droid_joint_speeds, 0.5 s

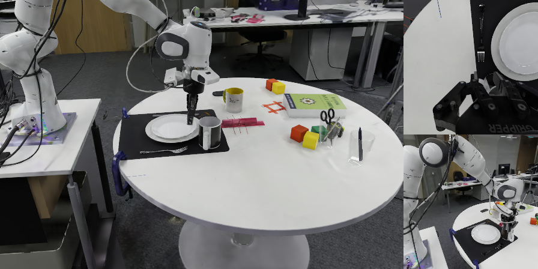R joints -25 28 9 -105 -9 127 -9, 586 -188 141, -12 -2 -99, 5 100 -2, 37. Camera 549 -1298 734, 6 86 -51, 100 -7 0

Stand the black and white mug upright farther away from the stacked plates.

[0.21, 0.22, 0.06, 0.29, -0.03, 0.12, 0.20, 0.49]
